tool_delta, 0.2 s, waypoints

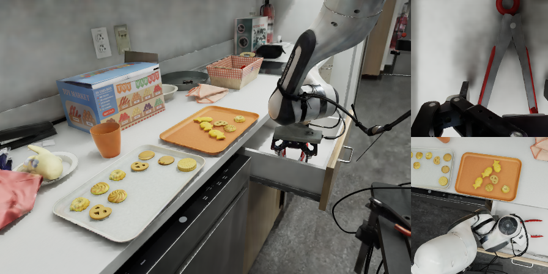R 281 530 814, 3 100 8, -94 0 35, 88. Camera 577, -2 46 89, 100 5 0

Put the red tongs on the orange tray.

R500500500500500500465
